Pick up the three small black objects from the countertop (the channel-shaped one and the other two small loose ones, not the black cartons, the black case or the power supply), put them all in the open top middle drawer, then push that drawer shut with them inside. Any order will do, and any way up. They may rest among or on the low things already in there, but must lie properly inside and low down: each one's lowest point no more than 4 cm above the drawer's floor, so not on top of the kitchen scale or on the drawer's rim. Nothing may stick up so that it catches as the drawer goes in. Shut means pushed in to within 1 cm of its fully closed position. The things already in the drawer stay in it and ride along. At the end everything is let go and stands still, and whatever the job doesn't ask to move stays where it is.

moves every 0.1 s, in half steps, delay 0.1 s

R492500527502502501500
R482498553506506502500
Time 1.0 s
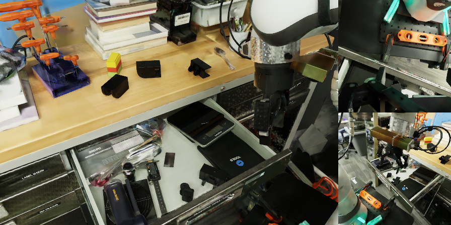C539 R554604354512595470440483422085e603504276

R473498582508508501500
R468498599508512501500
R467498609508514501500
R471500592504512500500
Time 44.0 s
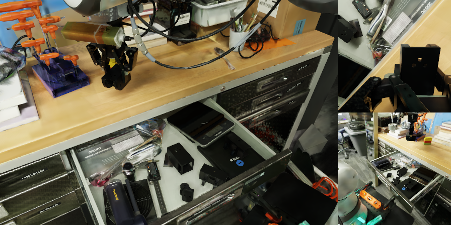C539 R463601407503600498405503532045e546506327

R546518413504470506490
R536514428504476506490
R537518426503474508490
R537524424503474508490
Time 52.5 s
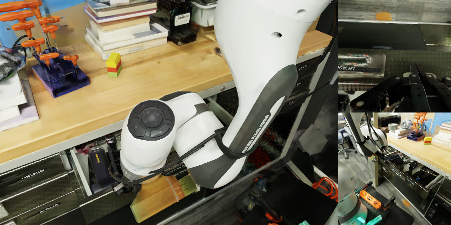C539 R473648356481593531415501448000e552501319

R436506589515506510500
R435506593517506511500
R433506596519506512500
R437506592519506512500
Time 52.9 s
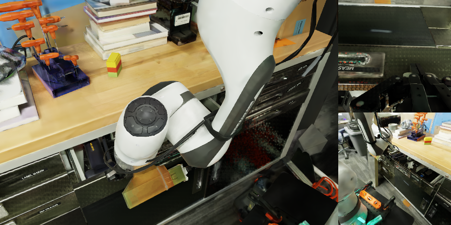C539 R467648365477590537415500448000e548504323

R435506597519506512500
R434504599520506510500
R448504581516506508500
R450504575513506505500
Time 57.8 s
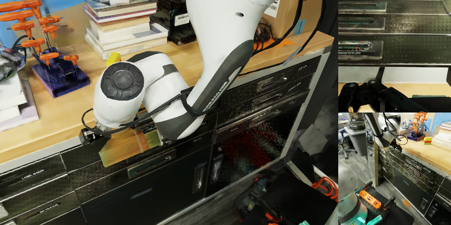C539 R455632384473584547413500450085e549504324

R506496500
hold
hold
R496502500
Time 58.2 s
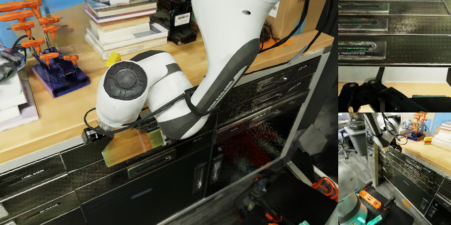C539 R456632384473584547413500451085e550503323

R496504500
R496502500
R495502502
R495502502
R495504502
R495502502
R495502502
R495502502
R495502502
R496504500
R497504501
R497504501
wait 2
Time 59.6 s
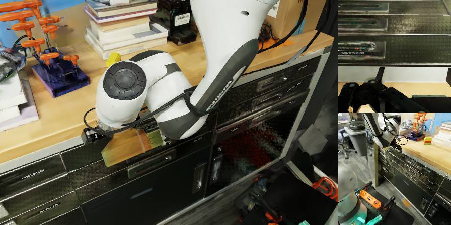C539 R456632385473584547413500451085e549503323

hold
hold
hold
hold
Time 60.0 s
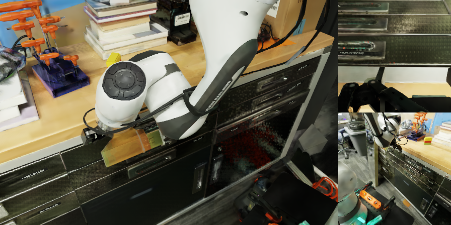C539 R455632385473584547413500451085e549504324

done
